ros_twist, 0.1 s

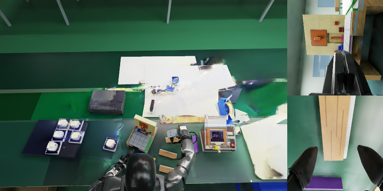R 332 -251 22, 1 1 -100, 100 8 1, 61. L 226 69 86, 77 -64 0, 0 0 -100, 0. Camera -97 -6 1178, 57 0 -82, -1 -100 -1

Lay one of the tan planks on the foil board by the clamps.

right_twist: {linear: {x: 0.004, y: 0.001, z: -0.001}, angular: {x: 0.00, y: 0.00, z: 0.00}}
right_gripper: {position: 0.062}
left_twist: {linear: {x: 0.000, y: 0.000, z: 0.000}, angular: {x: 0.00, y: 0.00, z: 0.00}}
left_gripper: {position: 0.000}
